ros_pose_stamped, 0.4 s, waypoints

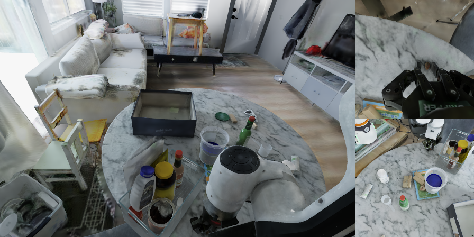R 406 232 15, -1 -1 -100, 42 91 -1, 34. Camera 339 478 607, 57 -55 -61, -65 -75 8
pose: {position: {x: 0.4062, y: 0.2316, z: 0.0153}, orientation: {x: -0.216, y: -0.976, z: 0.006, w: 0.006}}
gripper: {position: 0.0339}

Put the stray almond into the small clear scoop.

pose: {position: {x: 0.4095, y: 0.2350, z: 0.0133}, orientation: {x: -0.220, y: -0.975, z: -0.001, w: -0.002}}
gripper: {position: 0.0001}
